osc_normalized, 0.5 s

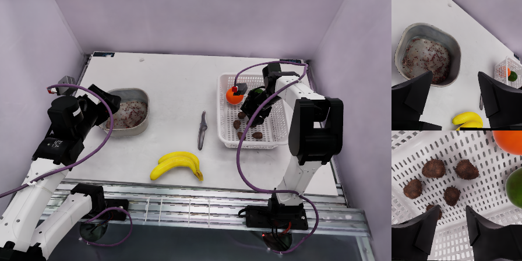R 366 -249 62, 16 36 -92, 91 -42 -1, 47. L 288 271 226, 95 1 -31, 19 -81 55, 84. Camera -164 -49 821, 52 3 -85, 5 -100 -1

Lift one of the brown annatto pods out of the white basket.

[0.001, 0.000, 0.001, 0.002, -0.010, 0.003, -0.10, 0.000, 0.000, 0.000, 0.000, 0.000, 0.000, -1.00]
